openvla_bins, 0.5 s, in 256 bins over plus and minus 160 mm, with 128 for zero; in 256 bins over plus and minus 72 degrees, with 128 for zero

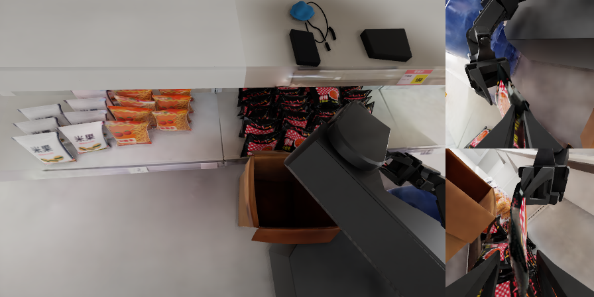R 527 40 677, -93 -36 -4, 34 -84 -42, 42. L 449 28 623, 64 64 43, -77 58 28, 9. Camera 820, 10 -36 -93

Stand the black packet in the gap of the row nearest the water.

128 128 129 128 128 128 66 128 128 128 128 128 128 14
